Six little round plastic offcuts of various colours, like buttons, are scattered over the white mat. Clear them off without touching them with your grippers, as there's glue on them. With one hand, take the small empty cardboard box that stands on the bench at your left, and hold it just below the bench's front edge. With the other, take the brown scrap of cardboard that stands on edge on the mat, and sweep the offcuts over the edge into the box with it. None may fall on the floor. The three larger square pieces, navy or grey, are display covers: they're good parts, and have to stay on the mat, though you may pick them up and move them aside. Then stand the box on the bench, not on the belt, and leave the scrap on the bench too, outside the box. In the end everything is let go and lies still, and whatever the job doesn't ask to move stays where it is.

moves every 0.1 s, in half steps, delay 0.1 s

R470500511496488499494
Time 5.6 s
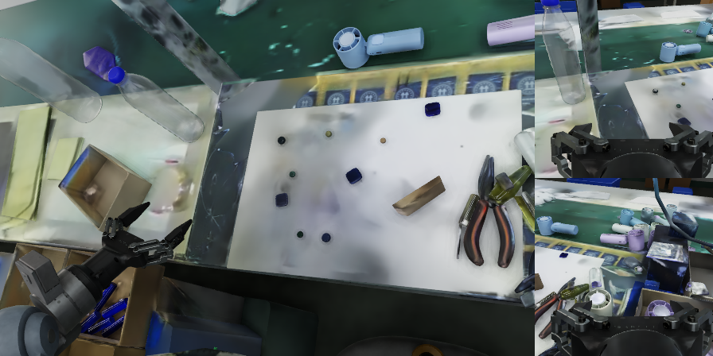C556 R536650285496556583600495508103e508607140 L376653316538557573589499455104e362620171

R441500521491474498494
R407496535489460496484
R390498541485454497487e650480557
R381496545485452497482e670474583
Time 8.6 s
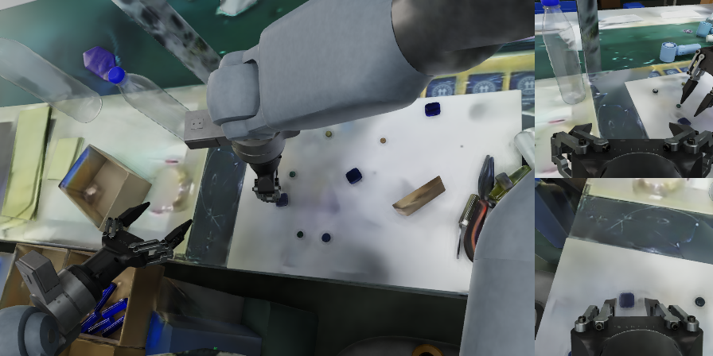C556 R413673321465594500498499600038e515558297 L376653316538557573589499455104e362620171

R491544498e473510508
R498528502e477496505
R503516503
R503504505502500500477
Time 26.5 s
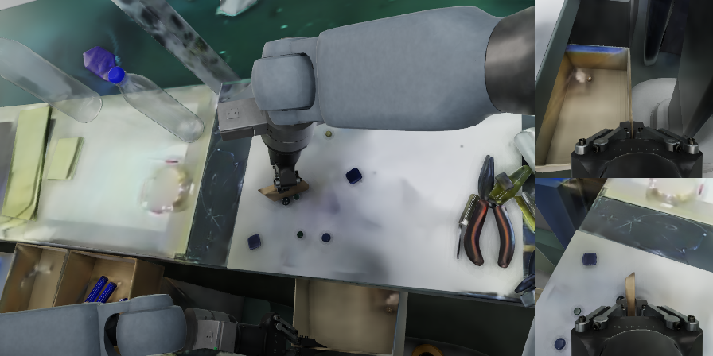C556 R417673318453588494483498598011e530577290 L425699258552585492487499401003e307591252

R514502405498494500490
R513502409498494500490e526480488
R512502417500494500490e519472494
R514500431502494498490
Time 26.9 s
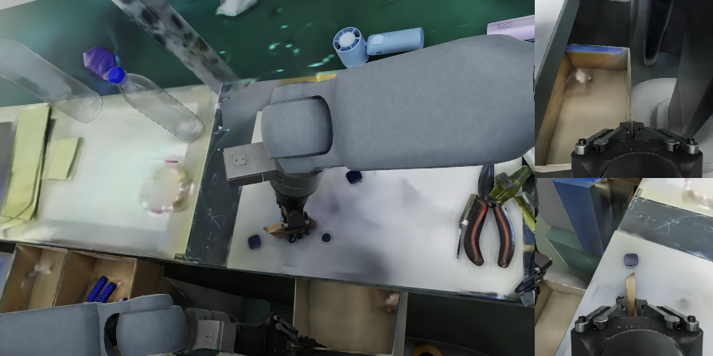C556 R420673302453588492480498598011e536576287 L425699258552585492487499401003e307591252

R512500436500494498490
R511500438
R513502440498496500490e508472498
R513502438e502462502
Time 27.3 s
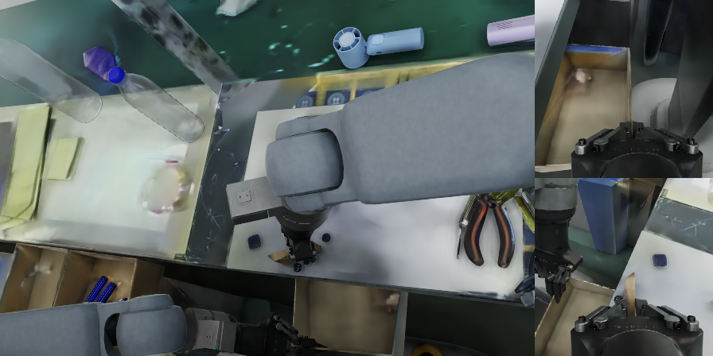C556 R422673290453588491478498597011e539573285 L425699258552585492487499401003e307591252

R517500445500494498490
R509474467500498498491
R506450499
R508460562502510502490e500444502
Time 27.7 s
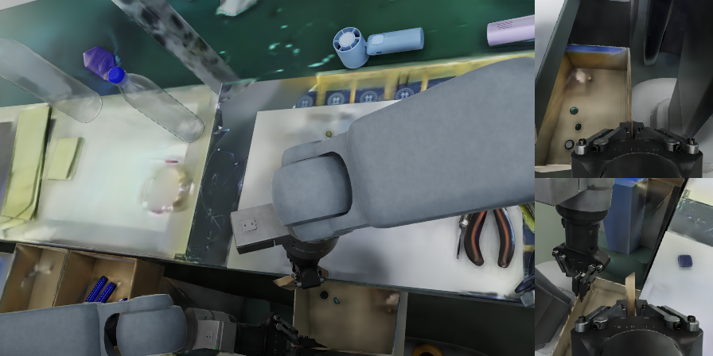C556 R424669284454588490477499597011e540567285 L425699258552585492487499401003e307591252

R515486603500520500491e493452506
R525504634503524497490
R523506632502524498491
R523506632500526500490
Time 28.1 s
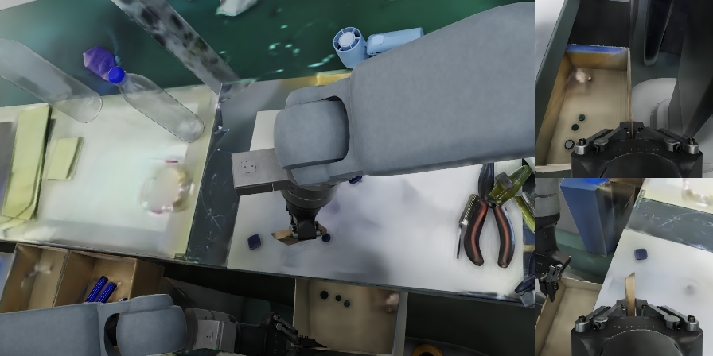C556 R427667306453588497491499600011e540561286 L425699258552585492487499401003e307591252

R520502635502526500491
R522506635500524500490e473494516
R521504633500524500491e467494519
R528506637502526498491
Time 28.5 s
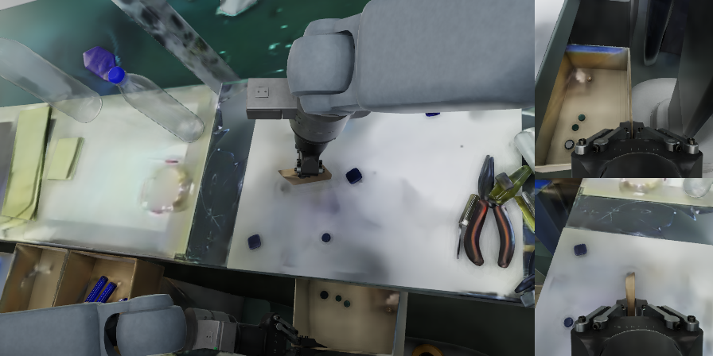C556 R430668332452588505508499600011e536562288 L425699258552585492487499401003e307591252

R525506632502524498490
R517504605500520498491
R515502585500516500491
R508502545500508500490
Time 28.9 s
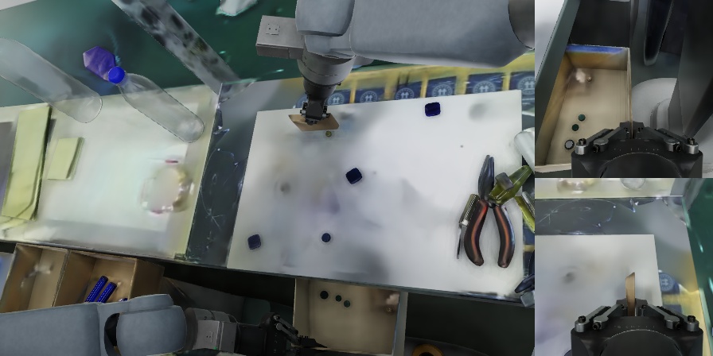C556 R434668354454588512522499598011e530563291 L425699258552585492487499401003e307591252

R504502518
hold
hold
hold
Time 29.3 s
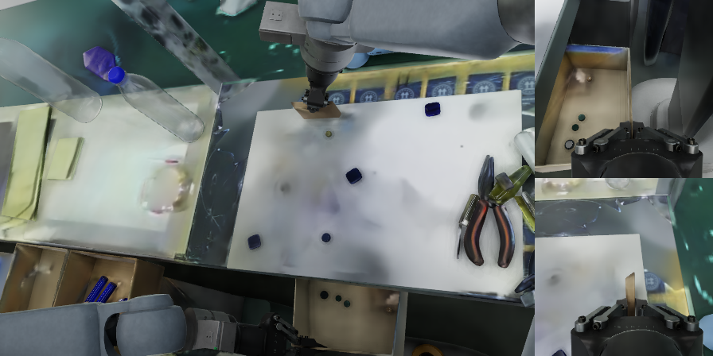C556 R434669356454588512523498597011e529564292 L425699258552585492487499401003e307591252

R497512497
R497522497
R499526496
R504524499
R496514472502496500491
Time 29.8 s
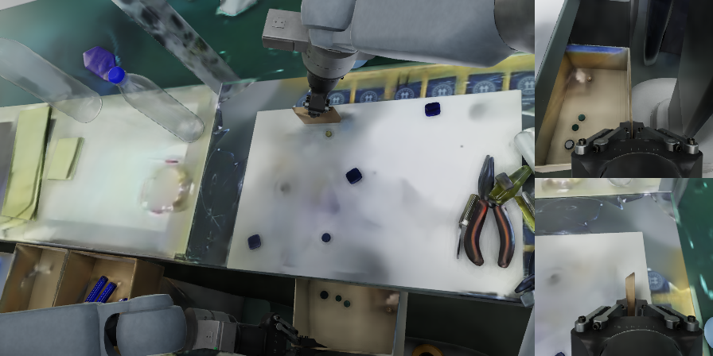C556 R434672355454588512523499597011e529565292 L425699258552585492487499401003e307591252

R490506445502490500491e511486495
R484502418498486498491e515480493
R483500414500486498491
R486500411500484500491
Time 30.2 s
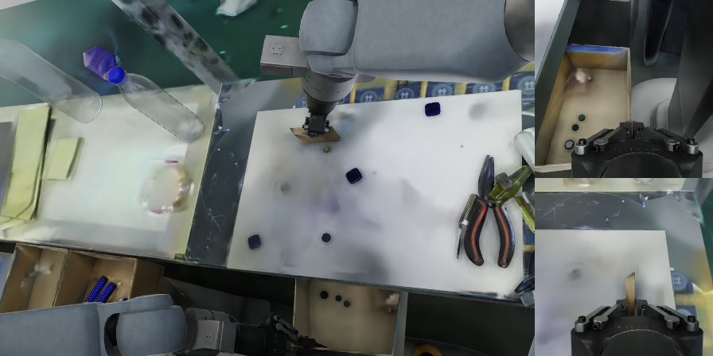C556 R431673343453588509516498599011e531564291 L425699258552585492487499401003e307591252

R490502408500484500491
R491500412500486500491
R492500410498484498491
R496500409500484498491
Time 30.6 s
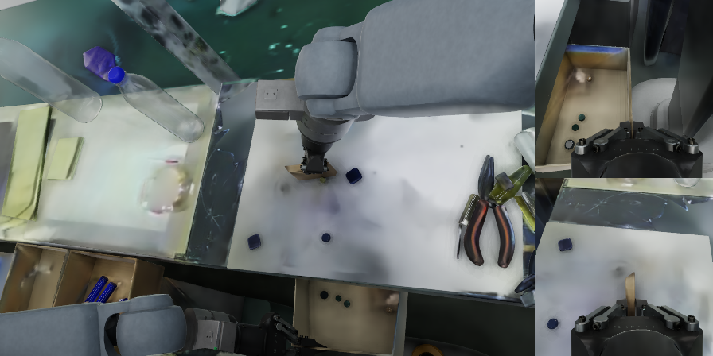C556 R429673325452588503505499600011e535562288 L425699258552585492487499401003e307591252

R499500412500484500491
R500502408500484500491e511478494
R501500412500486500491e507476494
R504498415500486498491
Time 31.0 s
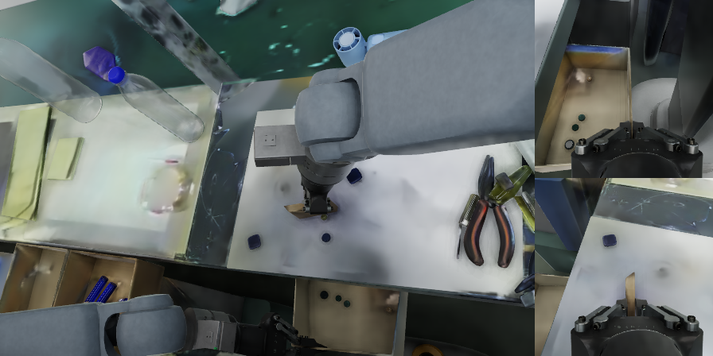C556 R429673308452588499495498600011e538560287 L425699258552585492487499401003e307591252

R505500421500486500491
R507500431500488500491
R509500439500490500491
R508500445500490500491e498478498
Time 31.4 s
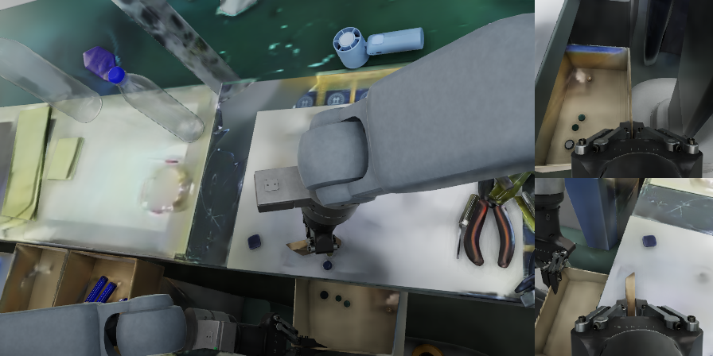C556 R430673294452588495486498599011e539558285 L425699258552585492487499401003e307591252

R510500443500490498491e496476501
R510500443500490498491
R509500441500490500491
R513478468500498500491
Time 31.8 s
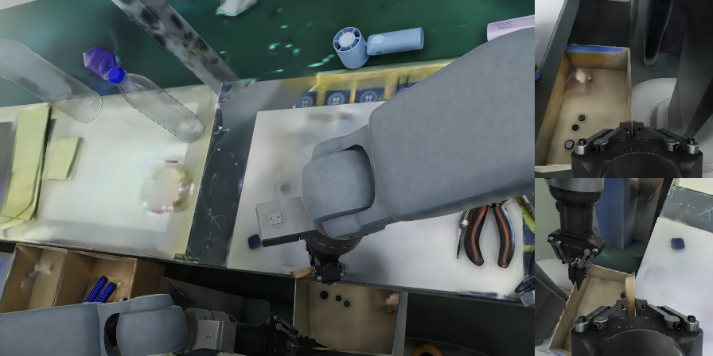C556 R431674283453588492480498598011e541554284 L425699258552585492487499401003e307591252

R512456491e513454485
R542466532502520500491e535458466
R573488553500534500491
R590504562500540498491
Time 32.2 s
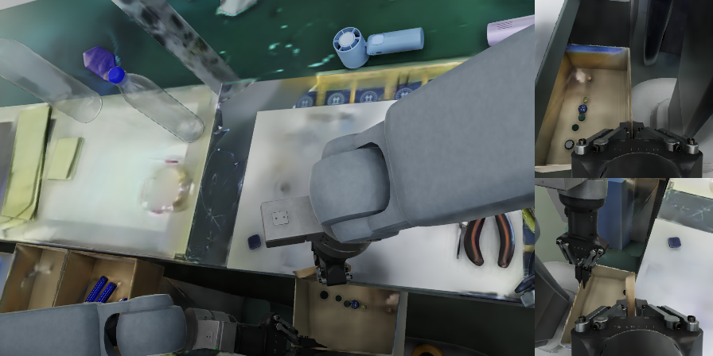C556 R439668287452588498493499600011e547549278 L425699258552585492487499401003e307591252

R586504565500540500491
R573506553500532498491
R559506544502526498491
R530502524502514500491
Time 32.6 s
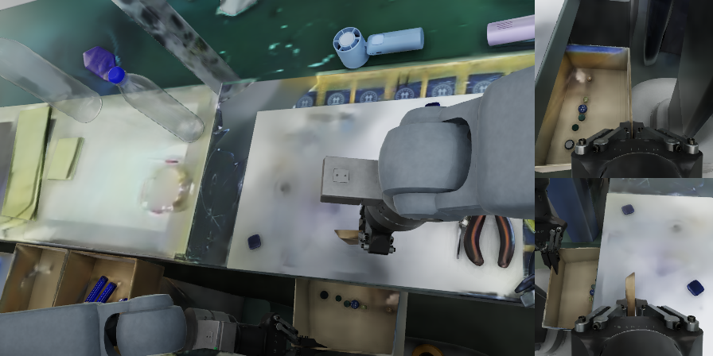C556 R453668298453588509516498599011e557549269 L425699258552585492487499401003e307591252

R514504507e502492498
Re495492505
hold
hold
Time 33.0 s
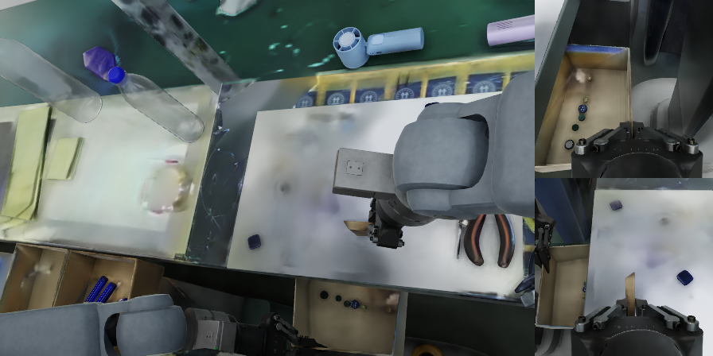C556 R455669299453588510518498598011e558549267 L425699258552585492487499401003e306590252

hold
R503516503 L479504486
R503532503 L458510475
R502528500 L434490472
R500514498 L426466481
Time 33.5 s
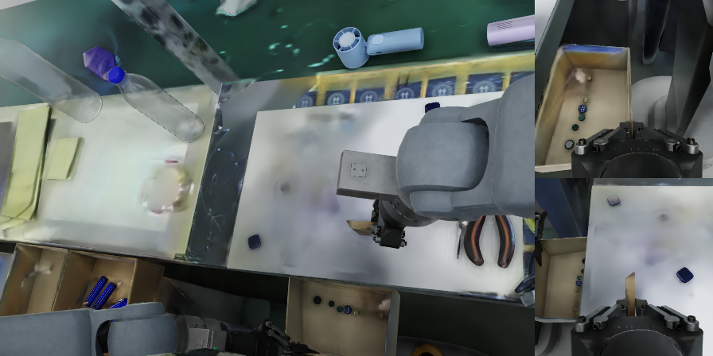C556 R455673299453588510518498598011e557550268 L418699254553585493487499401003e305580251

R498504500500500500514 L429434495
R500502498500500500513e490488508 L437416502
R500500500500500500529e488484509 L439410509
R500498500500498500522 L437410512
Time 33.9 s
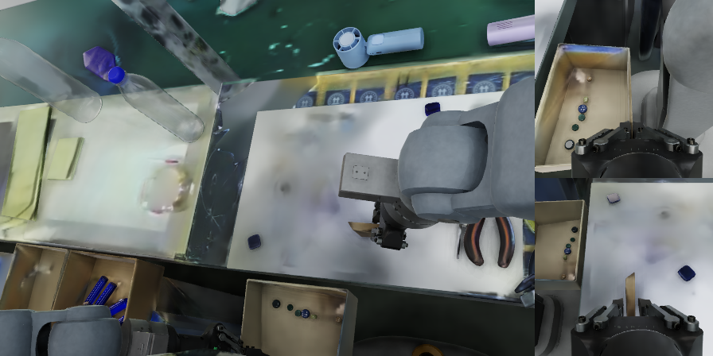C556 R455673300454588510518498598027e557549269 L403684254552585492487499401003e305551250

R509480496500500500514 L435412512
R521460495 L435414510e564338494
R533442493 L433416513e577348489
R543434489 L429418514
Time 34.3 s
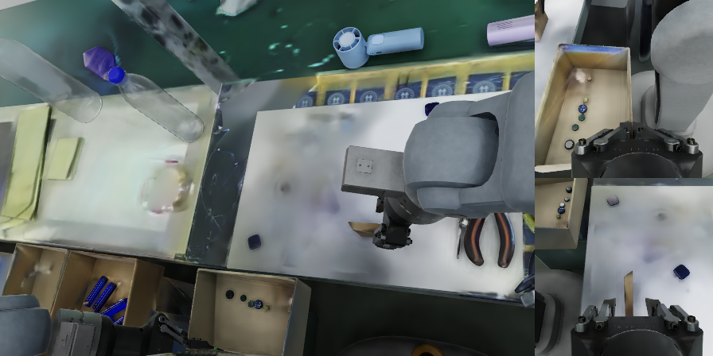C556 R459667299453588510518498598041e560545263 L389665257553584492487499401003e315520247

R552432486 L419430534500496502497
R556434486 L407446553500492502497
R548446487 L398474578503488503497
R537456492 L398494592503486503497
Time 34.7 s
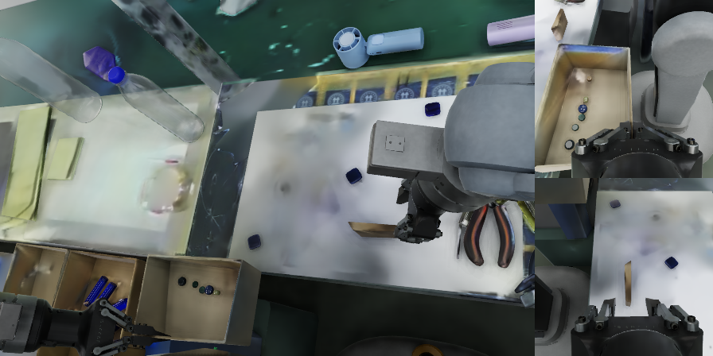C556 R470654297454588511518498598041e566538249 L373653265554584494492498400003e326504244

R519478494 L400502596503486503497
R505492497 L398506596503486503497
R499500494e490482508 L398506596502486502497e465540498
R499500494e488480509 L398506596501486504497e459548491
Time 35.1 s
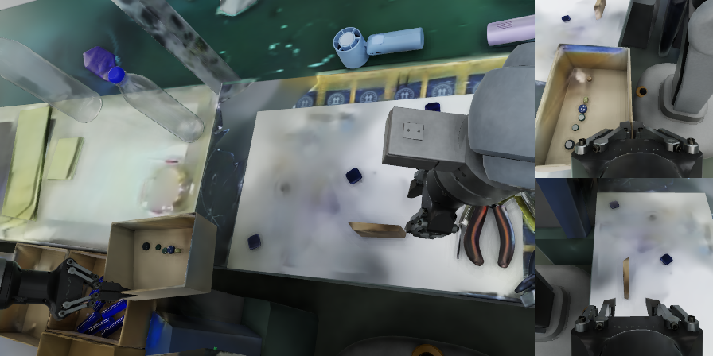C556 R472651296454588511519498598041e568536244 L355654283554584499502498400003e323508246

L398502604503484503497
L400500604504484501497
L397504599503484503497
L397504599501486504497e460566503
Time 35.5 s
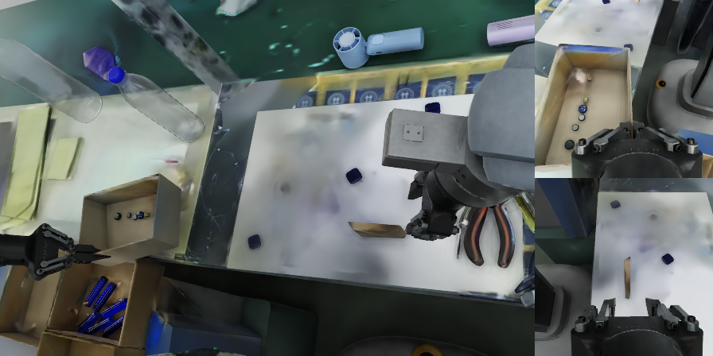C556 R472651296454588510518498598041e567534244 L337654302554584505512498401003e315519247

L399504598503486503497e457576501
Re490484508 L402502604504484501497
Re490484508 L418524584502486502497
L432548564503488503497
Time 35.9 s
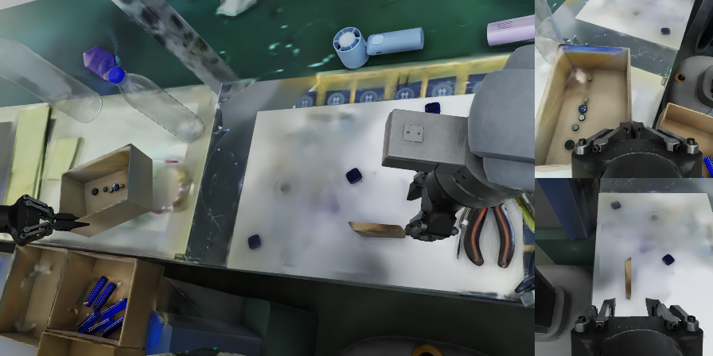C556 R472651296454588510518498598041e566532245 L320657320553584510521499402003e308534249

L460560531500494502497
L477558517
L489538506
L495518503
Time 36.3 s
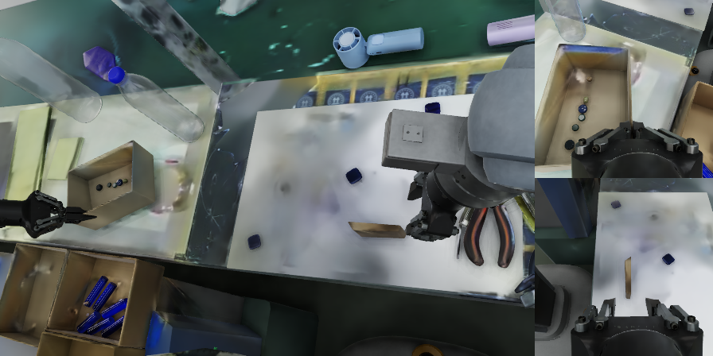C556 R472651296454588510518498598041e566532245 L316668323552585511523498403003e304546251

L493504506
L497502505
L497500503
hold
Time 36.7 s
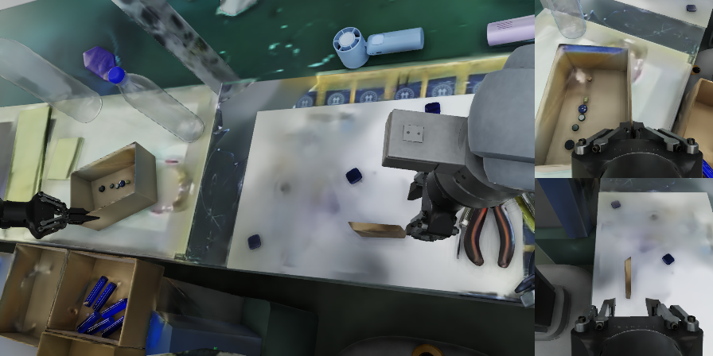C556 R472651296454588510518498598041e566532245 L315669324552585512523499403003e304547251

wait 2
L498500500500498500539
L498502500500498500539
L485472495500500500531
L471442490500500500512
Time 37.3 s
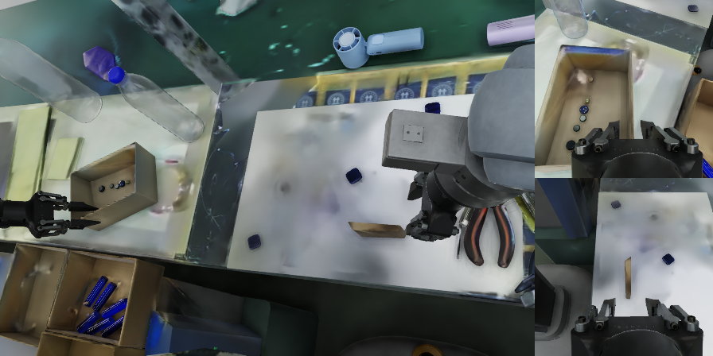C556 R472651296454588510518498598041e565531245 L315667324552584511524498403039e305545251

L456416493
L453408490
L455418491
L461430492
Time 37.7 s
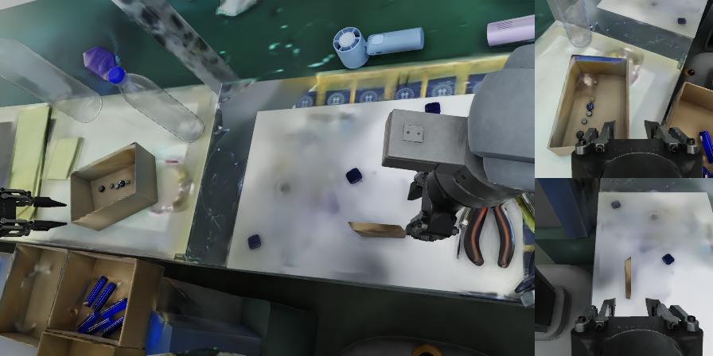C556 R472651296454588510518498598041e565531245 L306649322552585512524499403040e307536249

L481462496
L492488502
L502500500
hold
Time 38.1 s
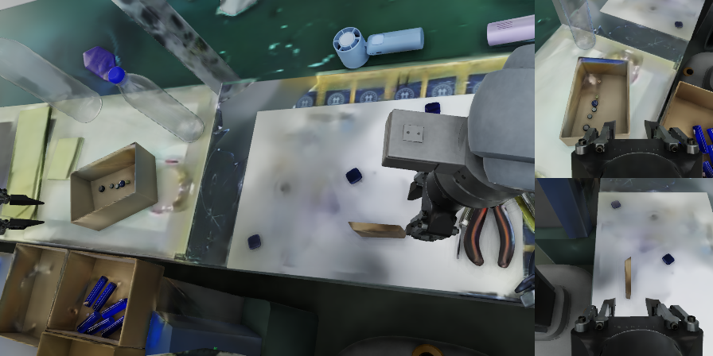C556 R472651296454588510518498598041e565531245 L303645321551585512524499403040e308533249

hold
hold
hold
hold
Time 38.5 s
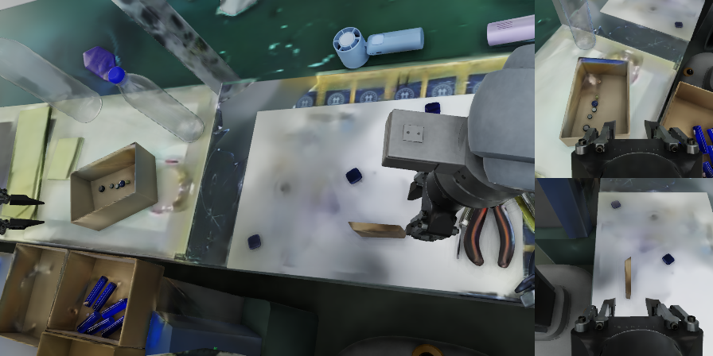C556 R472651296454588510518498598041e565531245 L303645321551585512524499403040e308533248

hold
hold
hold
hold
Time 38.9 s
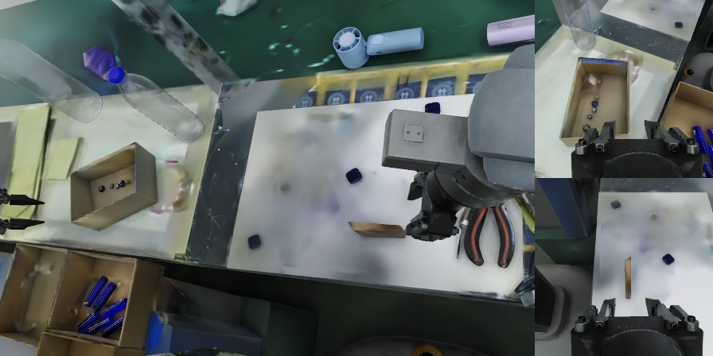C556 R472651296454588510518498598041e565531245 L304645321552585512524499403040e308533248

hold
hold
hold
hold
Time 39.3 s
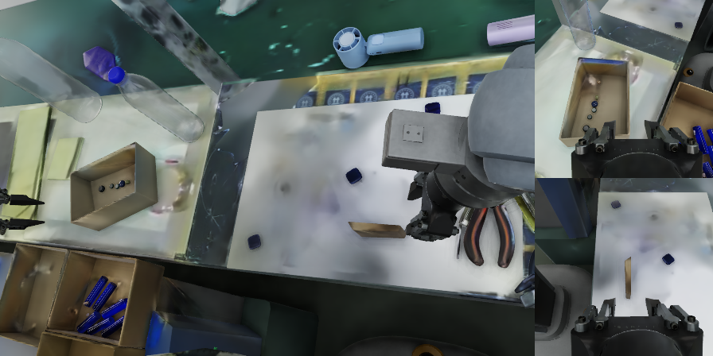C556 R472651296454588510518498598041e565531245 L304645321552585512524499403040e308533248

done
